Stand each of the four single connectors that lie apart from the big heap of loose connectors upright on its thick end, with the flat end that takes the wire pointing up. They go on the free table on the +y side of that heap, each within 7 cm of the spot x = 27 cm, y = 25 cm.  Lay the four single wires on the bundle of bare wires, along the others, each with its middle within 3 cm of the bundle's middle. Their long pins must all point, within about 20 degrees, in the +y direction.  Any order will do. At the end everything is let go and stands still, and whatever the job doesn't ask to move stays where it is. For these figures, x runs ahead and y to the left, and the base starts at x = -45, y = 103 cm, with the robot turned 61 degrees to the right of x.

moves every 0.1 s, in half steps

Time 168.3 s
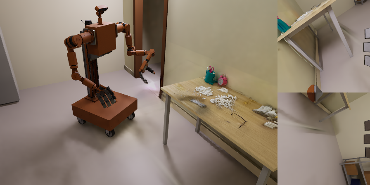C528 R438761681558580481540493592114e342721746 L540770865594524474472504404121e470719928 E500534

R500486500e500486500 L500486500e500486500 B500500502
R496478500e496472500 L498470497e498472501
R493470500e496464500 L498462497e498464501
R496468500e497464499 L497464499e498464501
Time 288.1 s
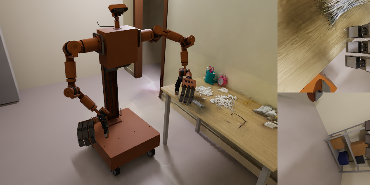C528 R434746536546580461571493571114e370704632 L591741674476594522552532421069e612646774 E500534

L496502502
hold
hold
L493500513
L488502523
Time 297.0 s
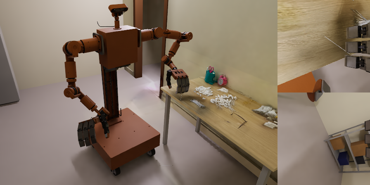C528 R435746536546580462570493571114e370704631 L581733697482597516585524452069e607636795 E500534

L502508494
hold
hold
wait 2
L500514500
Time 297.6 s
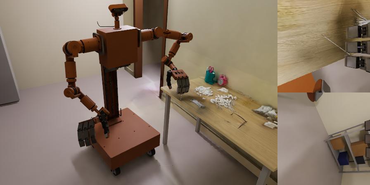C528 R435746536546580462570493571114e370704631 L581734696482597515585523452069e607638793 E500534

L502528501
L502534501
L499536502
L499528502
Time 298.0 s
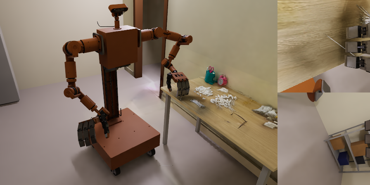C528 R435746536546580462570493571114e370704631 L582741696482597515585523452069e607642792 E500534

L497520500
L496512512
L494506523
L488504548
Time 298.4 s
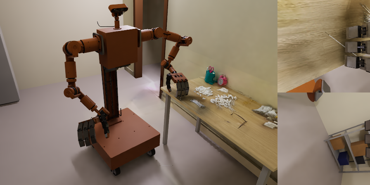C528 R435746536546580462570493571114e370704631 L580742699482597514585522452069e606644791 E500534

L482502569e500488507
L480502586e500486510
L480500589
L476502591500492500500
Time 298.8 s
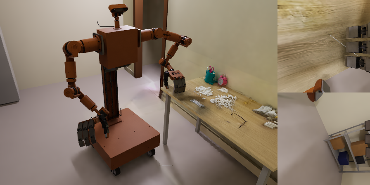C528 R434746536546580462570493571114e370704631 L576743716482597514585522452069e605643794 E500534

L473502592500482500500
L467502590500466500500
L462500584500452500500
L456504584500444503500
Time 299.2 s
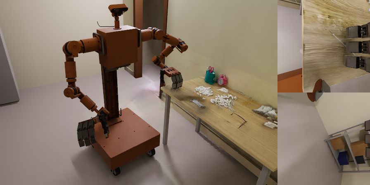C528 R434746536546580461570493571114e370704632 L571743734481598508595521477069e599653797 E500534

L456502582499442504500
L463502569500450503500
L467502555502460501500
L479502536502474501500
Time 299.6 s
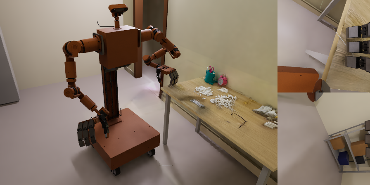C528 R434746536546580462570493571114e370704631 L564743747477597500597523510069e586667802 E500534

L485502524500484503500
L493488510499492502500
L498476503
L512472501499504492500
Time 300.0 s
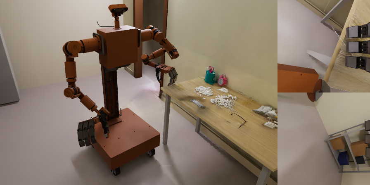C528 R435746536546580462570493571114e370704631 L563740749478597499596522514069e584668803 E500534

L525474503496510482500
L548488505493520465500
L569502508489526450500
L563504506490524453500
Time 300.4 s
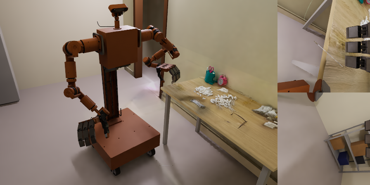C528 R435746536546580462570493571114e370704631 L574739751505600495600495500069e584667803 E500534

L553502506492522460500
L533502502494516474500
L520502500496508485500e488496513
L510500500497504493500e489494515
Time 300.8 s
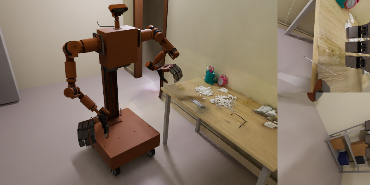C528 R435746536546580462570493571114e370704631 L580739751521597489597478491069e582668804 E500534

hold
hold
hold
hold
L505508511502502501460
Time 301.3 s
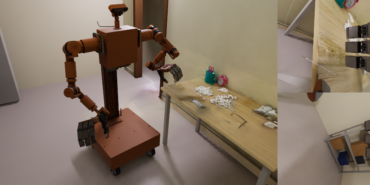C528 R434746536546580462570493571114e370704631 L580739751521597489597478490044e582668805 E500534

L508516520503506500460
L511524533504512498500
L514530539502516497494
L512534531502510497500
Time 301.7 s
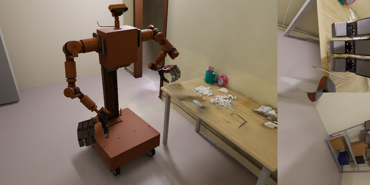C528 R434746536546580462570493571114e370704631 L583745758521597490595477481024e581668805 E500534

L510532517e475512511
L508526506e477508511
L505522504
L502512501
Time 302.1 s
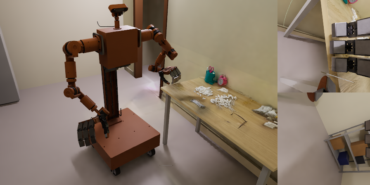C528 R434746536546580462570493571114e370704631 L584749759522597489595476480024e577671806 E500534

hold
hold
hold
L498500499500502500485
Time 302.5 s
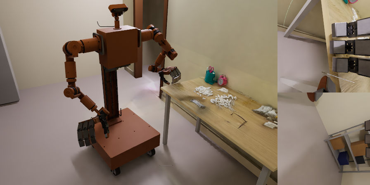C528 R434746536546580462570493571114e370704631 L584750759522597490595476480013e576671806 E500534

L500500500500502500485
L500500500500500500505
hold
L500500500500500500506
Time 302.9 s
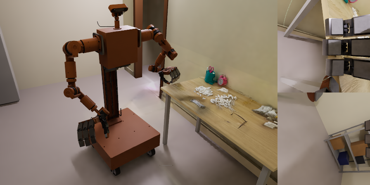C528 R434746536546580462570493571114e370704631 L584750759522597489595477480003e576671806 E500534

L500500500500500500505
L500500500500500500505
hold
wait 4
L500488500
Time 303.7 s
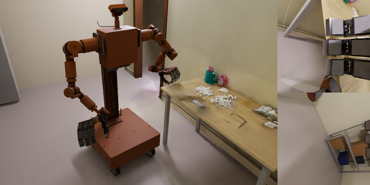C528 R434746536546580462570493571114e370704631 L584750759522597490595477480004e577670806 E500534

L500476500
L501458488
L502446480
L503450468
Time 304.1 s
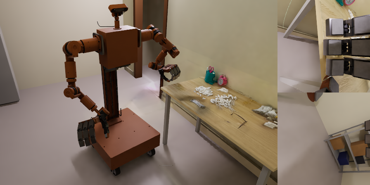C528 R435746536546580462570493571114e370704631 L584741757522597490595477481004e583665807 E500534

L505456459
L503470468
L504482481
L503492492e501488508
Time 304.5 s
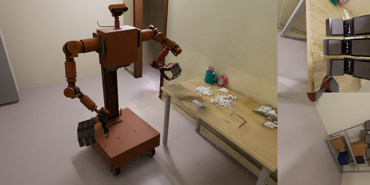C528 R434746536546580462570493571114e370704631 L585736751522597490595477480004e587660806 E500534

Le497492508
hold
hold
hold
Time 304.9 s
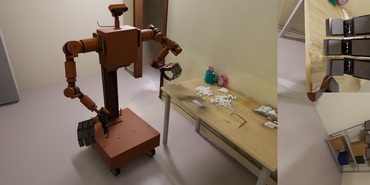C528 R434746536546580462570493571114e370704632 L586735750522597490595476480004e587660807 E500534

hold
hold
hold
hold
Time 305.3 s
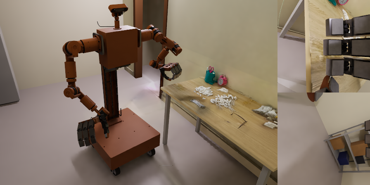C528 R434746536546580462570493571114e370704632 L586735750522597490595476480004e587660807 E500534

L494510508
L488518516
L485526521
L482532524
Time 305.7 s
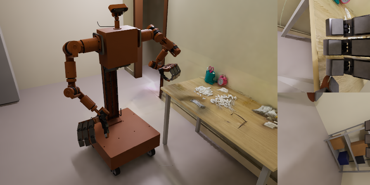C528 R434746536546580461570493571114e370704632 L583740754521597490595477479004e584663807 E500534

L485534521
L487532518
L491528513
L494526508
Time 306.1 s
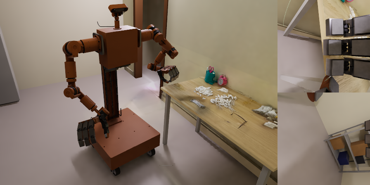C528 R434746536546580461570493571114e370704632 L580746757521597490595477479004e578668808 E500534

L496522505
L499518504e480506508
L499498502e495492511
L499480502
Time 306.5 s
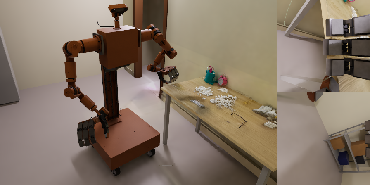C528 R434746536546580461570493571114e370704632 L580748758522597490595477480004e576669809 E500534

L506460492
L512448484
L519454474
L525462466
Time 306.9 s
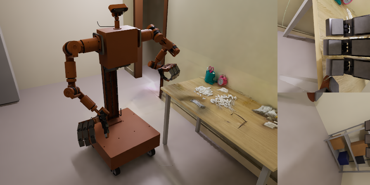C528 R434746536546580462570493571114e370704632 L583739754521597490595477480004e583662809 E500534

L520474472
L512484484
L505492494
hold
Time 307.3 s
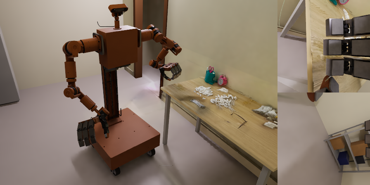C528 R434746536546580461570493571114e370704632 L585736751521597490595477480004e586659808 E500534

hold
hold
hold
hold
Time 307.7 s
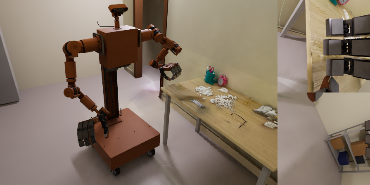C528 R434746536546580461570493571114e370704632 L585736751521597490595477480004e586659808 E500534

hold
hold
L505490494
L509480487
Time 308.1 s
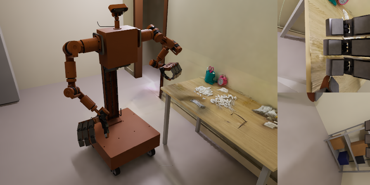C528 R434746536546580461570493571114e370704632 L586734750521597490595477480004e588658808 E500534

L519470467
L526466450500502500500
L539476422500506500500
L545488400500510500500
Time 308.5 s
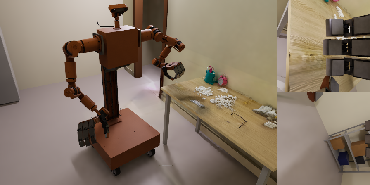C528 R435746536546580462570493571114e370704631 L591729738521597490595477477005e594651805 E500534

L551492389500510500500
L552492387502510501500
L553492386500510500500
L551492386500508500500
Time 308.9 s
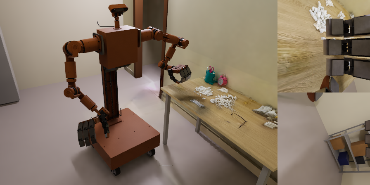C528 R435746536546580462570493571114e370704631 L602728714519597489593478470005e600648800 E500534

L551492386499508502500
L551492386499510502500
L553492386500510500500
L553492386500508500500
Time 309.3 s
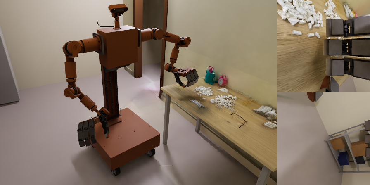C528 R435746536546580462570493571114e370704631 L612726690517598488591479464005e603649795 E500534

L551492386500508500500
L547492391500510500500
L544492401500508500500
L538492414500506500500
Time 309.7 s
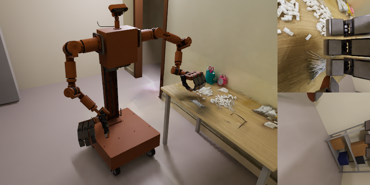C528 R435746536546580462570493571114e370704631 L623725667516598487589480458005e604654786 E500534

L523508445
L512524469
L504526488
L500524497
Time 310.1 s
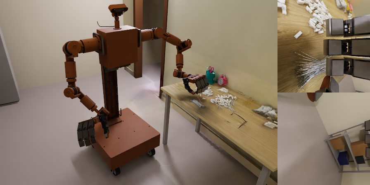C528 R434746536546580462570493571114e370704631 L625729662516598486588480458005e604658781 E500534

L500514500
Le504498491
Le505494494
hold
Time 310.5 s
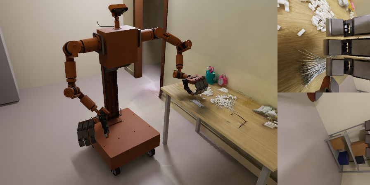C528 R434746536546580462570493571114e370704631 L624731663516598487588480457005e604659780 E500534

hold
hold
hold
hold
L498504496498498499500
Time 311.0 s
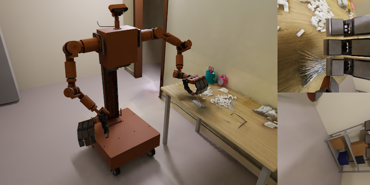C528 R434746536546580462570493571114e370704631 L624731662516598487588480458005e604660780 E500534

L497510493498494499500
L496516495497492500500
L497520500497492500500
L498522506
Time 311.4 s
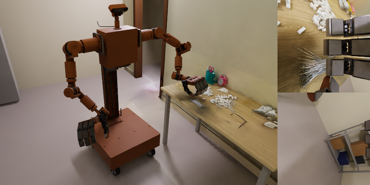C528 R434746536546580462570493571114e370704631 L624733661517597486590478462005e602663778 E500534

L499524509
L501526513
L501526513
L503526510
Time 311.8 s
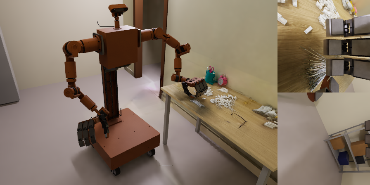C528 R434746536546580462570493571114e370704631 L625739664518597485590478463005e600667777 E500534

L501524508
L501520506
L502516504
L502508504
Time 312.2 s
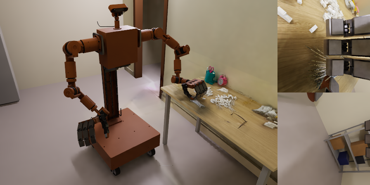C528 R434746536546580462570493571114e370704631 L625742665518597486590478463005e599669776 E500534

hold
hold
hold
L498504499
L497508500
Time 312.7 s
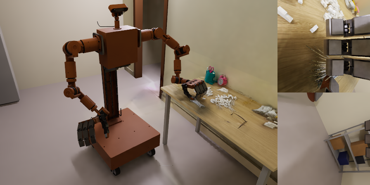C528 R434746536546580462570493571114e370704631 L625743665518597485590478463005e598669776 E500534

L497506500
hold
hold
hold
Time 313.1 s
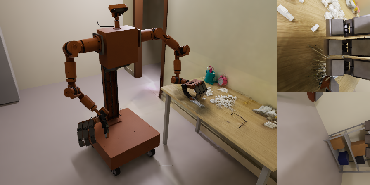C528 R434746536546580462570493571114e370704631 L625744665518597486590478463005e598670776 E500534

L500496500500500500537
L500494500500500500537
L502492501500500500512
L500490503
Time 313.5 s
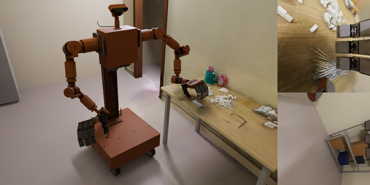C528 R434746536546580462570493571114e370704631 L625742665518597485590478463041e599669777 E500534

L498478506
L496464509
L497470510
L500478507
